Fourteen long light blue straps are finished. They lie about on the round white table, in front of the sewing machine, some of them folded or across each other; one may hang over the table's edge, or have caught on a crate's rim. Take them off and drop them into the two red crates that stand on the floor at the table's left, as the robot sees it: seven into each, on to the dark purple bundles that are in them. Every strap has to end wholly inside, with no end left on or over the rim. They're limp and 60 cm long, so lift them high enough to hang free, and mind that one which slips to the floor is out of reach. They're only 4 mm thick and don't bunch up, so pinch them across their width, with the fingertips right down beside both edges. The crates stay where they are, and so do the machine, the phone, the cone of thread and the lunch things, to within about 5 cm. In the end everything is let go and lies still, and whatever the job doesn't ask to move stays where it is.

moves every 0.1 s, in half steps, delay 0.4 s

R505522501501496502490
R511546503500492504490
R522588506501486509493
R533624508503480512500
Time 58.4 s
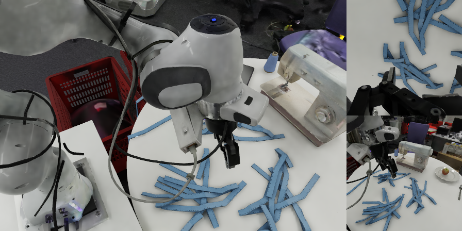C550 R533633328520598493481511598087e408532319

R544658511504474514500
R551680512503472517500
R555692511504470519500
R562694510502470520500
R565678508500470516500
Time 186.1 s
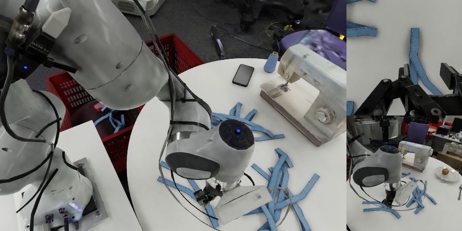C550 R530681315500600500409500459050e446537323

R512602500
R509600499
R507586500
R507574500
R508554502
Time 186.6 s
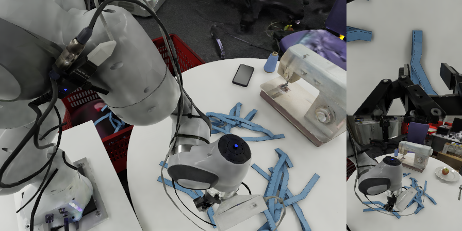C550 R531694315500600501409500460050e456542321

R508542502
R508528502
R507520500
R505512501
R505508501
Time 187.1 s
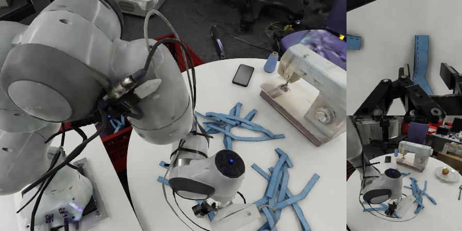C550 R531708314499600501408500460050e466549319

R504508502
R504508502
R502508503
R501506502
hold
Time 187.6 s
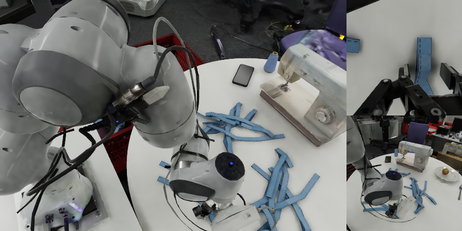C550 R531710314499600501408500460050e469551319

hold
hold
hold
hold
R499498498
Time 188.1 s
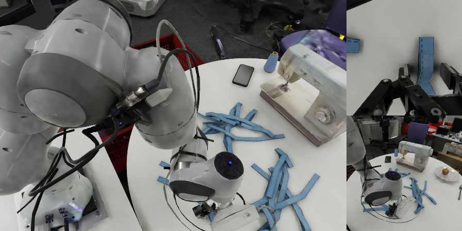C550 R532711315500600500408500461050e469552319

R500496500
R500496500500500500460
R500496500500500500460
R498496501500500500460
R497496499500500500462
R497498499500500500471
R496498500498500501479
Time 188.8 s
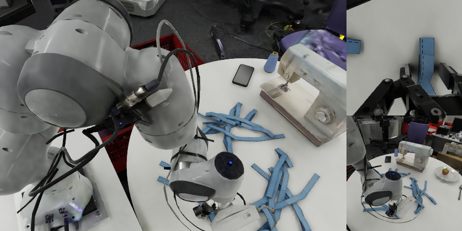C550 R532711315500600500408500461042e469552319

R496498500498500501479
R496498500500500500479
R497498502
R496498500
R496498500
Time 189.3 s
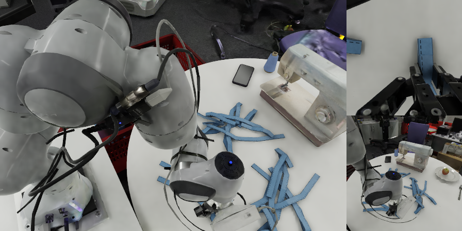C550 R532711315500600500408500461020e469552319

R496498500
R496498500
R496498500
R497486502
R498476501
R501450502
R501426502
R498392508
R496366516
R492336530
